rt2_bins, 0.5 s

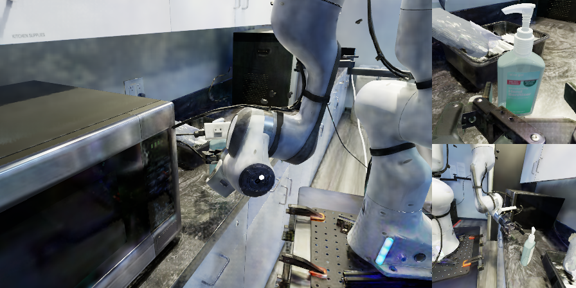R 427 -132 123, 42 -87 -27, -90 -44 2, 88. Camera 218 629 493, 27 -87 -40, -95 -30 0

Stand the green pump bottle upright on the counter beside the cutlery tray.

0 128 128 129 127 128 128 0
